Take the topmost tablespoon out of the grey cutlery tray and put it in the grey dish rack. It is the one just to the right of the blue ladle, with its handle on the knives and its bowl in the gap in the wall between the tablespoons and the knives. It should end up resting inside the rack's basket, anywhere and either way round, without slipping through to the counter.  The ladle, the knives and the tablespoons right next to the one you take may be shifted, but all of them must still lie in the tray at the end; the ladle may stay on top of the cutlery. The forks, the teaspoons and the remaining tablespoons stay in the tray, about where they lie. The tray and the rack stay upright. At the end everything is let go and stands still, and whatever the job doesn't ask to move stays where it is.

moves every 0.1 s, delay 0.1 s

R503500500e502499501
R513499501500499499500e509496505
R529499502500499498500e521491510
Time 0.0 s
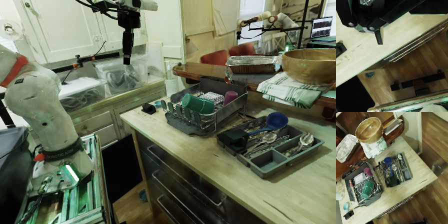C527 R464533411471595509488487598085e371463365

R549499503500497496500e536486517
R570500502500496495500e552482524
R589504500500495495500e569480530
R605510497499494494500e584482535
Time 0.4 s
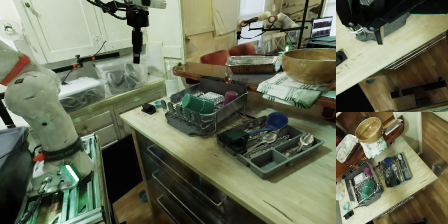C527 R475533413476597510486487598085e378460368

R618518495498492494500e597487536
R627527492498491494500e607495535
R633537489497490494500e614505533
R600529490498492496500e588508524
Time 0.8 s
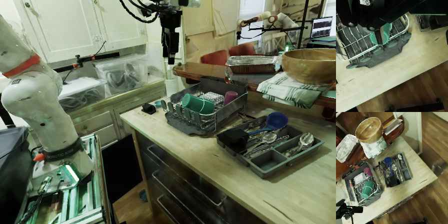C527 R505539412483598508479488597085e400457376

R601536486498492496500e589517521
R604543482498491494500e589526517
R614553476497490492500e595536514
R617566471497489492500e599546511
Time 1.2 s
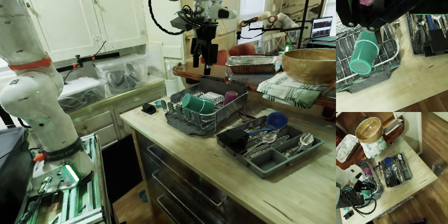C527 R533551408488599506471491595085e425461382

R587552479497491495500e576539507
R581556479498491496500e572545503
R577556478498491495500e566548500
R578559475498490494500e563553497
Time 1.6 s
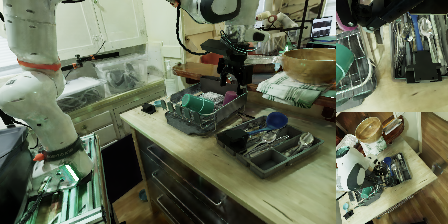C527 R557570401492600503464494593085e447471384

R572561472498491494500e559555495
R563558474498492495500e551553494
R551547479498493495500e540545494
R538530486499494496500e528533495
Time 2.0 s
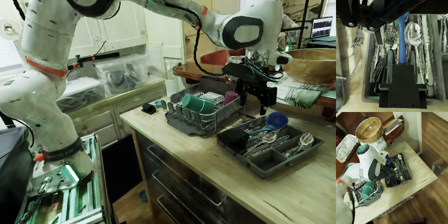C527 R573589393496600501457498590085e461484384

R527512493499496497500e516521496
R519500497500497497500
R514494499500498497500
R510493498
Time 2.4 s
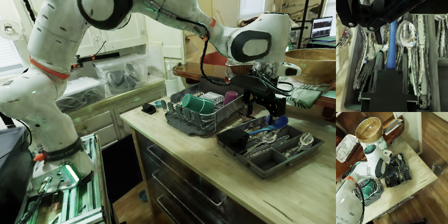C527 R579596391498600500454499589085e467491383

R509495497
R508496497
R507497497
R505499498
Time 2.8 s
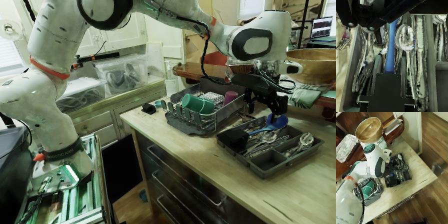C527 R581594391499600500454500589085e467491383

R503501499
R501502501
R500502501
hold
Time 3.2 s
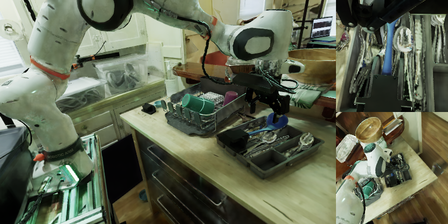C527 R582594390500600500453500588085e467491382

hold
hold
hold
R502507501500499500460
R504514501500499500460
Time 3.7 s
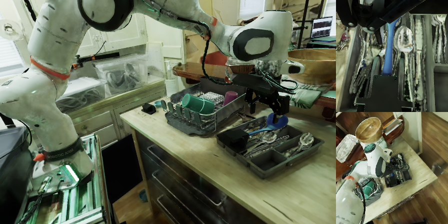C527 R582594391500600500453500588084e467492382

R506525502500499500460
R508534503500498500460
R508539503500498500460
R508541503500498500464
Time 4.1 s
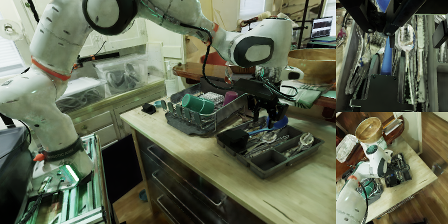C527 R583601391500600500452500588049e469494382

R507538502500499500474
R506533501500499500484
R504525501500500500493
R503519501
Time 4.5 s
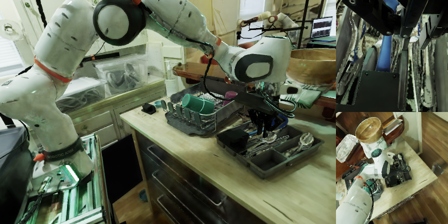C527 R584612391500600500451500587018e473501383

R503515501
R502512501
R502510501
R502510501
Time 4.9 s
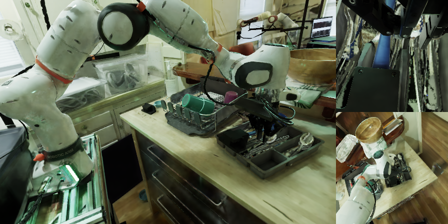C527 R584617391500600500451500587018e474504383

R502510501
R501509501
R501508501
R501507501
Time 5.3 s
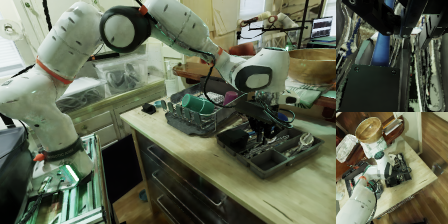C527 R584620391500600500451500587018e475505383

R501505501
R501503501
R501502501
hold
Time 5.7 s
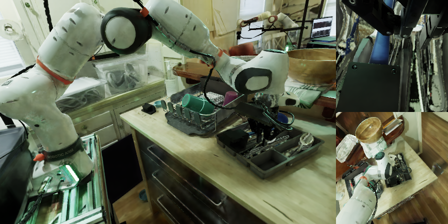C527 R584621391500600500451500587018e475506383

hold
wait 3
R500500500500500500482
R500500500500500500482
R500500500500500500485
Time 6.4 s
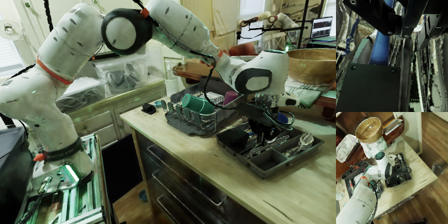C527 R584622392500600500451500587012e475506383

R500500500500500500491
R500500500500500500492
R500500500500500500492
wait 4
R501497499500498500492
R501495497500496500492
R502491494500493500492
R503489492500491500492
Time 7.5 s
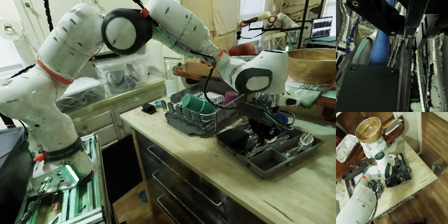C527 R585621392500600500449500586008e475506383

R502482490500491501492
R501476489500491501492
R499460491500493502492
R496446493500494503492
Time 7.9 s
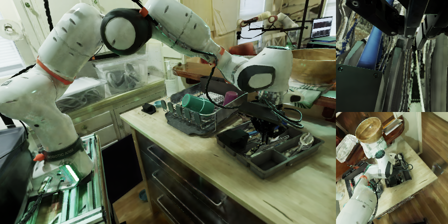C527 R587618389502600500443501582008e475506382

R492431497500493503492
R489421501500491503492
R484419508500488503492
R480421514500485503492
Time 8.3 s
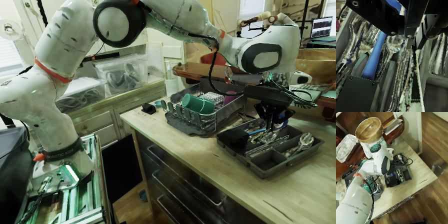C527 R589601389502600500437501578008e473500381

R481445512500488503492
R483468506500492503492
R485488500499496503492
R486499496499498503492
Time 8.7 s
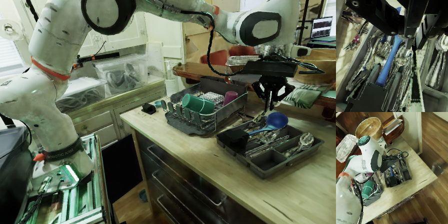C527 R588584393503600501430501571008e468493382

R487501496499498503492
R488500497499499503492
R489498497
R491496498
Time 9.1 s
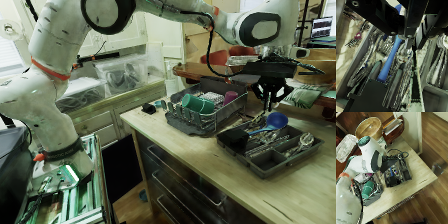C527 R586585393501600500429501570008e468493382

R494495499
R496495500
R498497500
hold
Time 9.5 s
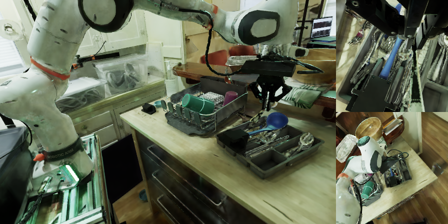C527 R584584392500600500429500570008e467491381

hold
R501502500
R502502500
R502501500
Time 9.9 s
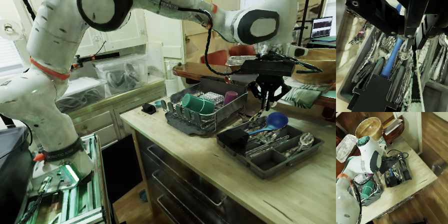C527 R584584392499600500429500570008e467491381

R502501500
R502501500
R502501501
R502501501
R502501501
R500503511500495500492e501501502
R492507540501483501492e500500508
R479513582501465502492e498499516
R461517624501447503492e495498525
R467514601500458502492e496498522
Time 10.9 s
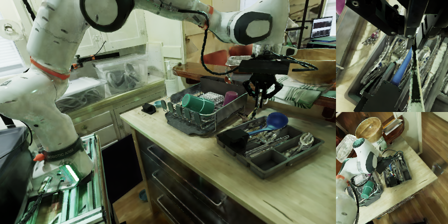C527 R580585406498600500416498554008e467491383

R453513617500449501492e493496526
R440509627500439499492e490494527
R453506595501451499492e492495519
R440503605501446498492e489493522
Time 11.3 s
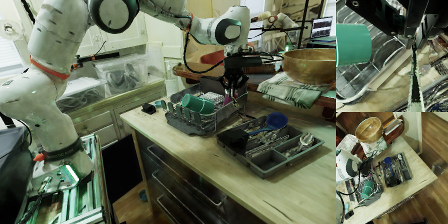C527 R565588444496600499400496503008e465490391

R434499601502444497492e488492521
R432496597502444497492e487491519
R443495575502457497492e488492515
R467497540501474497492e492494509
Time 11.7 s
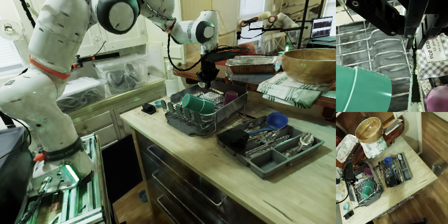C527 R545587476498600500413498450008e462489397

R489500511500488498492
R502502495500495498492
R505502492
R504502494
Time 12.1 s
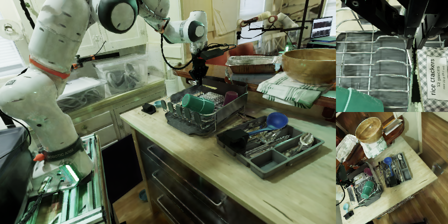C527 R539586484499600499422499437008e461488400

R502502496
R501501498
hold
hold
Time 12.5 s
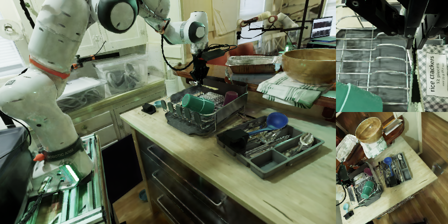C527 R540587483500600500423500436008e461488399

hold
hold
hold
R499501502
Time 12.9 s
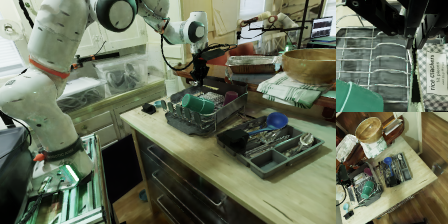C527 R540586482500600500423500436008e460487399

R499501502
R499501502
hold
hold
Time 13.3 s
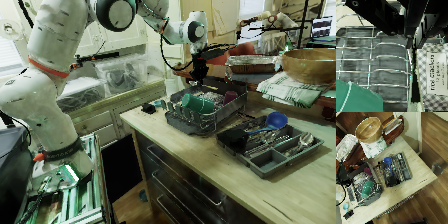C527 R540587483501600499423500436008e460487399

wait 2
R499515500
R498528500
R498536500
R498539501
R500535502
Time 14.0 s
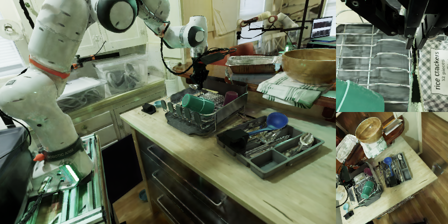C527 R539592482500600500423500436008e461488400

R501529502
R502523502
R503519502
R503516501
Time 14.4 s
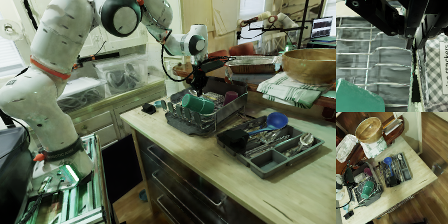C527 R539600482499600501423499436008e463491400

R504515501
R503515501
R503515501
R503514502
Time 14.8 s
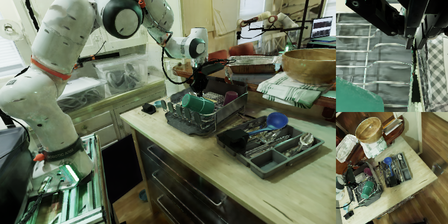C527 R539603482498600501423499436008e464492400

R503511502
R504508502
R504506502
R504505501
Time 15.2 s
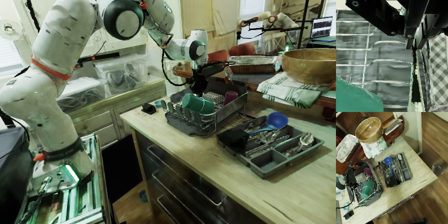C527 R538605482498600501423499436008e464493401

R504505501
R504505501
R503505502
R502503503
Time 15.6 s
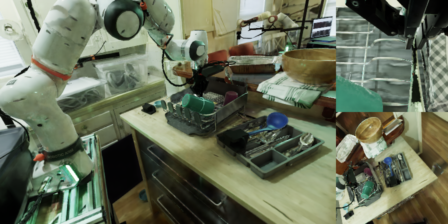C527 R539606482500600500423500436008e464493401

R501501503
R501499503
R502498503
R501498502
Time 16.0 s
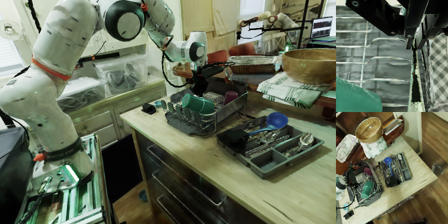C527 R539607482500600499423500436008e465494401

hold
hold
hold
hold
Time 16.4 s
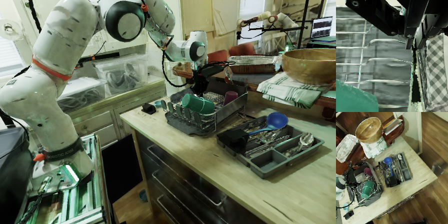C527 R540607483501600500423500436008e465494401

R499500498
R499500498
R500500498
R500500498
hold
R499500499500499501514
R499499499500499501511
R500500500500499500510
hold
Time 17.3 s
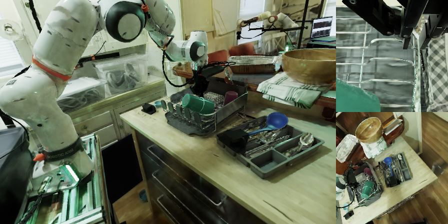C527 R539606482500600500423500437018e465494401

hold
hold
hold
hold
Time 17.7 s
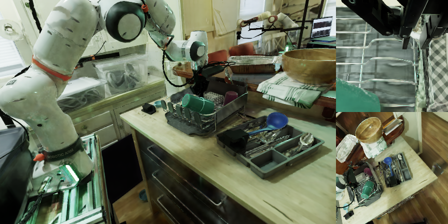C527 R540607482500600500423500436019e465494401

hold
hold
hold
R500493500
R500486500
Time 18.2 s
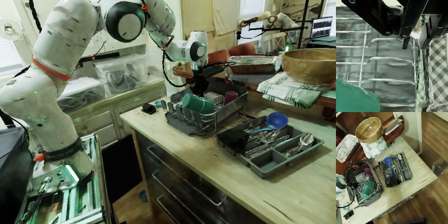C527 R539607482500600500423500436019e465494401

R500469500
R499454499
R498441497499501501532
R496435496500501501532
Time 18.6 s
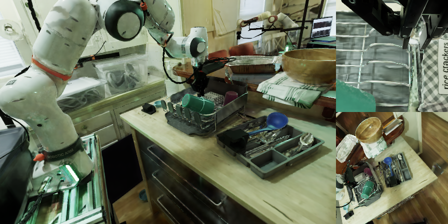C527 R541600483501600500424501435020e464492400

R494442496500501502540
R492452496500501502540
R492470496500501503540
R492485497501501503537
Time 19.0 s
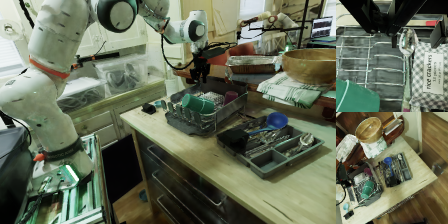C527 R542584483502600499424501436053e460487399

R492494498501501503528
R492497498501501503519
R492498498501501503510
R492497498501501503500
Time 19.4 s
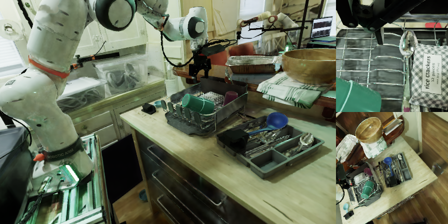C527 R541582483502600499423501436085e460486399

R494497498
R495497498
R497497498
R498498498
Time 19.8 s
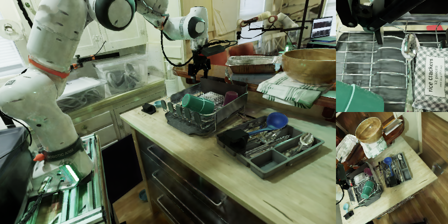C527 R540582483499600500423500436085e459486399

R498499498
R498501498
R499501498
hold
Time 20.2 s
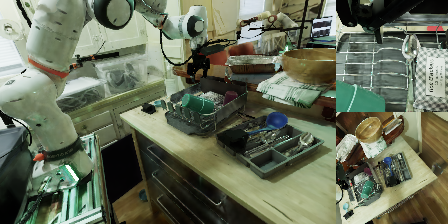C527 R539581483499600500423499436085e459485399

hold
hold
hold
hold
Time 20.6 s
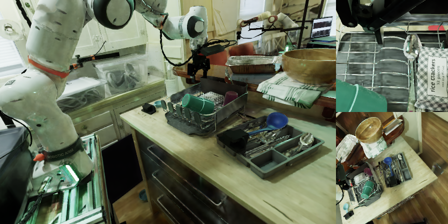C527 R539581482499600499423499436085e459485399

hold
hold
hold
hold
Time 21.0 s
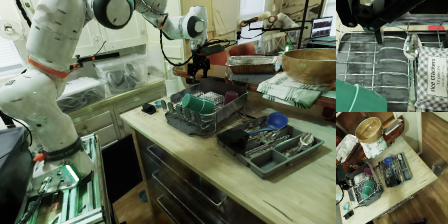C527 R539581482499600499423499436085e459485399

hold
hold
hold
hold
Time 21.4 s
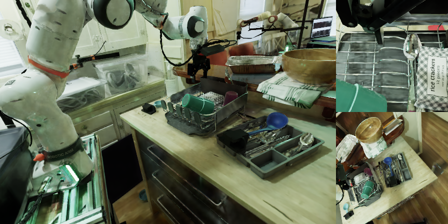C527 R539581482499600499423499436085e459485399

hold
hold
hold
hold
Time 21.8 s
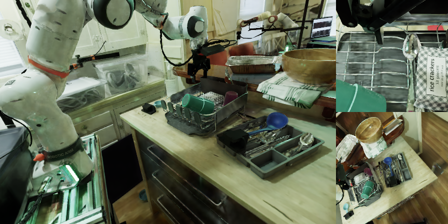C527 R540581482500600500423499436085e459485399

done
